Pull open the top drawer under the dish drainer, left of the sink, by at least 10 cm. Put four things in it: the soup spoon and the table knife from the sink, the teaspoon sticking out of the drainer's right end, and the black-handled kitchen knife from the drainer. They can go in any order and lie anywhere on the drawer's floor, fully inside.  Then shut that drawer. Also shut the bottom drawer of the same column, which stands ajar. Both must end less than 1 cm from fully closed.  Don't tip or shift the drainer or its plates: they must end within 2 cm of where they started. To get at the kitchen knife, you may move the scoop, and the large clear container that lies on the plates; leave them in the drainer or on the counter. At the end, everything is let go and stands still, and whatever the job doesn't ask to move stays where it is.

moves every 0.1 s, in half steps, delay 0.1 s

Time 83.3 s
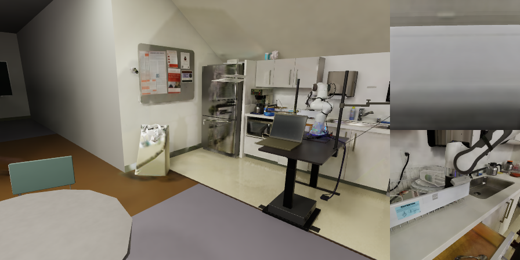C513 R951648999506600506428500569000e914528978

R499494496
R498494498
R498496498
hold
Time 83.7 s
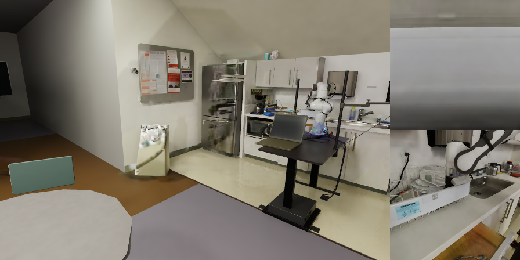C513 R950647999506600506428500569000e914528978

hold
hold
R499502496497500506500
R496502489494502509500
R495504483490502513500
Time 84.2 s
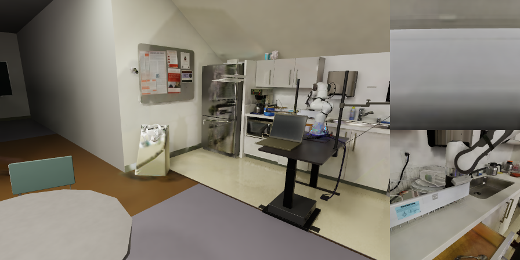C513 R950647999506600506427500569000e914527978

R491504478487502516500
R491500480485500516500
R488498486485500518500
R489496490487500516500
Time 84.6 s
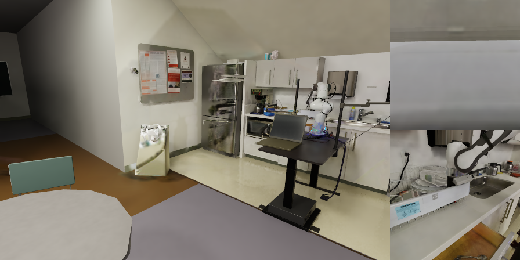C513 R950648999502600501428501569000e914527977

R489498492489502517500
R491500494489502517500
R491502494489502517500
R490502496490502515500
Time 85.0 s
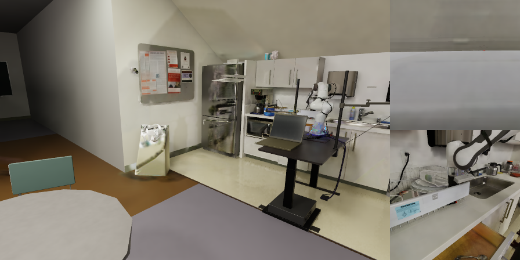C513 R949647999497600495428501569000e915527977

R492504501490500515500
R489506504490500515500
R489506506492502515500
R483506520492502515500
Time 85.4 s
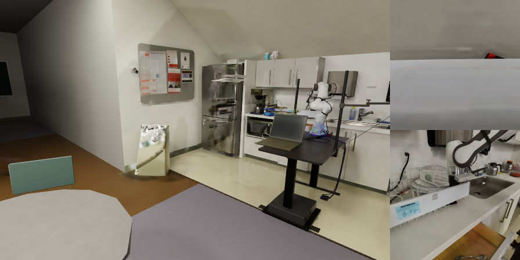C513 R948647999493599490428502569000e916528977

R475506528494502513500
R467504539494502511500
R465506545496502510500
R460506546496502510500
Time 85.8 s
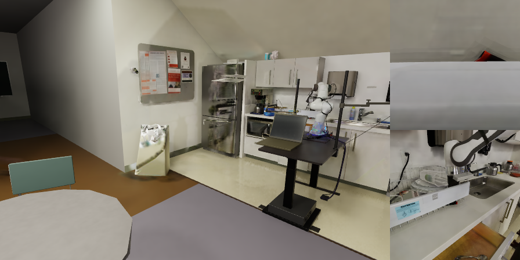C513 R945647999490599488427501568000e916529978

R458506548495504507500
R458506550495506507500
R456506550495506505500
R458508548495508505500
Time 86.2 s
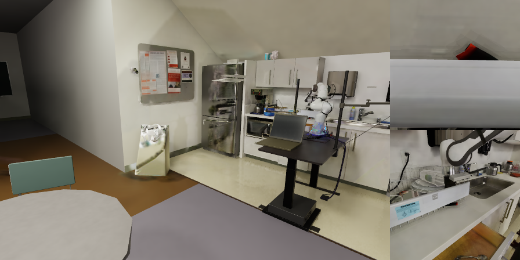C513 R940646999489599488426500567000e915532981

R458508546495508505500
R465508539495508505500
R472508534495508505500
R480508525495508505500
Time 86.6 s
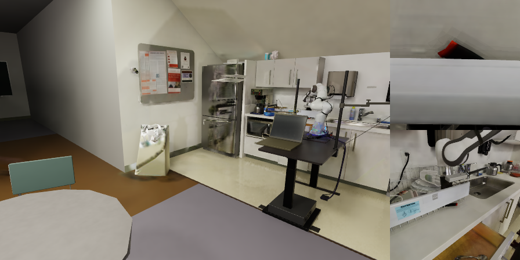C513 R935646999489599488426500567000e914534983

R487508520495508505500
R489508517495508505500
R492508515495508505500
R492508515495508503500
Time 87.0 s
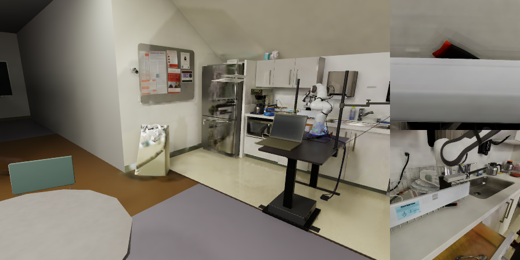C513 R934646999488599487426500567000e914535984

R492508515497508504500
R492508515497506504500
R494508513499504504500
R496508510
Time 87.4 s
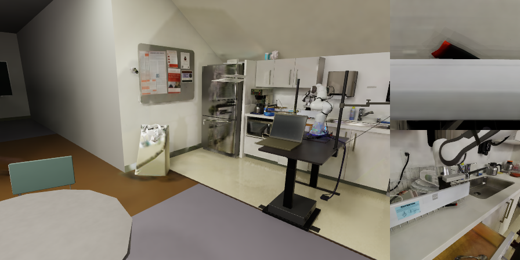C513 R933646999487598486427500569000e914537985

R501508508
R501506504
R500506502
R500506500
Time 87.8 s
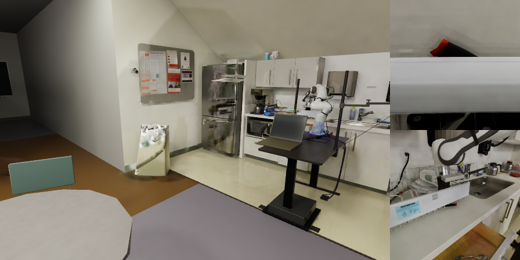C513 R933646999486598486428499569000e915538986

R500506500
R500506500
R495506505
R488504512
R486504514
R488504512
R493504509
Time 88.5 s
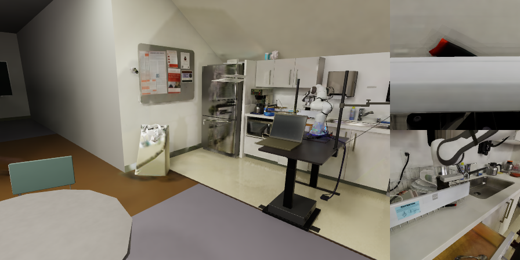C513 R932646999485598486428499569000e914539987

R495504503
R500504502
hold
hold
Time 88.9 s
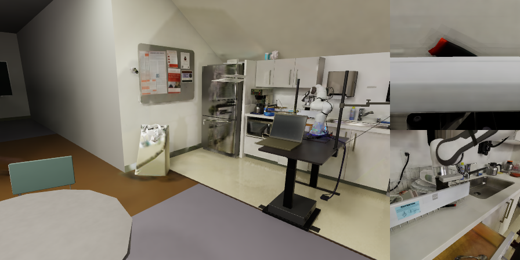C513 R931646999485598486428499569000e914540987

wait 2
R505502495
R512504488
R519504481
R526504474
R532504467
R535504461
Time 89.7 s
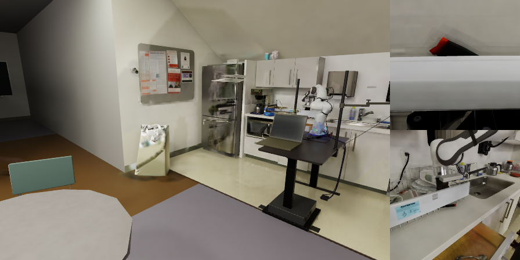C513 R932646999485598486429499570000e915540987

R530502462
R526500464
R520492475505496497500
R518492477505494497500
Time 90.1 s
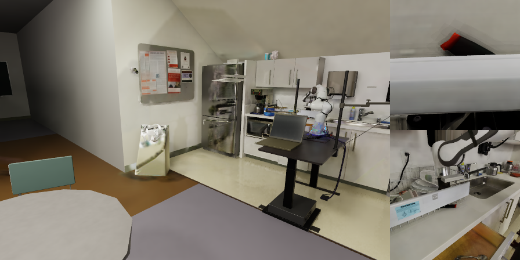C513 R934648999484598485430499571000e916539986

R516492476505494497500
R516492476505494497500
R516492476505494497500
R516492476503494496500
R512492474503494496500
R506494475
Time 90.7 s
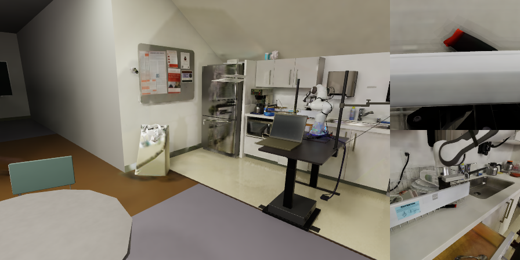C513 R936647999485598487429498571000e916538986

R498500475
R493506481
R494510489
R496508497
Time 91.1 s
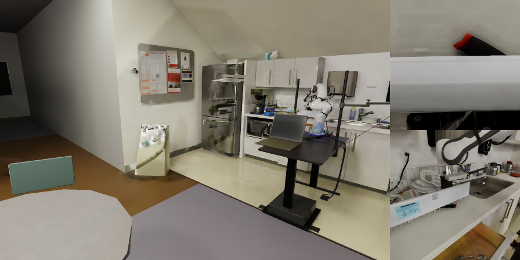C513 R937646999486598487428499569000e916535983

R500506502
R501502506
R501502506
R501502506
R501502506
R501502506
R501502506
R501502506
R501502506
R501502506
R501502504
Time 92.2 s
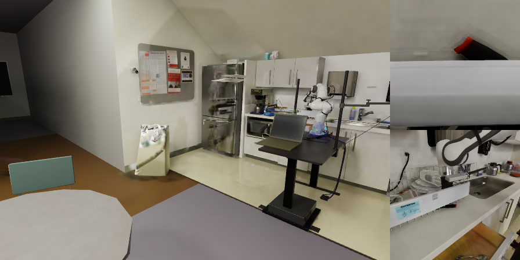C513 R936647999486598487428499569000e915535983

R504502503
hold
hold
hold
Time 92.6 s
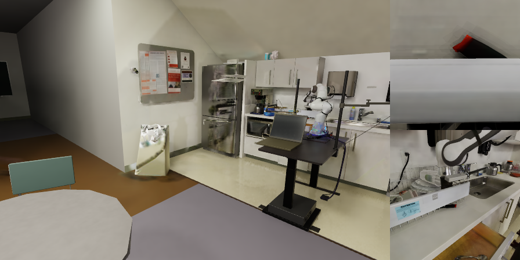C513 R936647999486598487428499569000e915535984

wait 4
R496500497
R496502499498502502500
R494504499
R494506501496502501500
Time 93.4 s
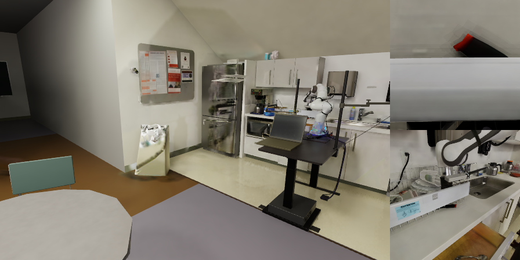C513 R937647999486598487428499569000e916536984

R494506501
R495504503
R495502503
R496500501
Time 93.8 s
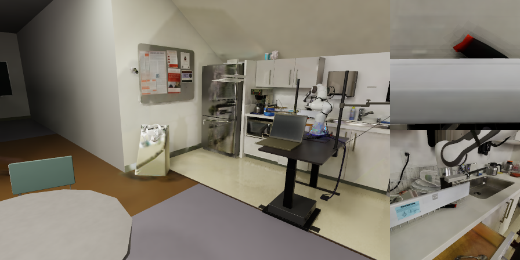C513 R937648999486598486428500569000e916537985

R496500501
R496500501
hold
hold
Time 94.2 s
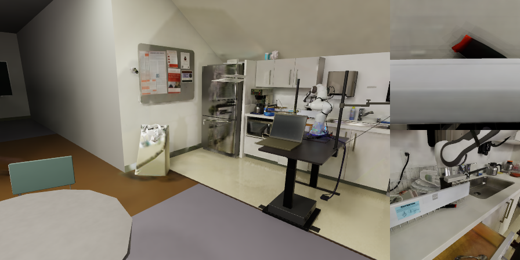C513 R936648999485598485428500569000e916537985

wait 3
R498500500
R496502501
R491502505
R489502508
R484502514500500502500
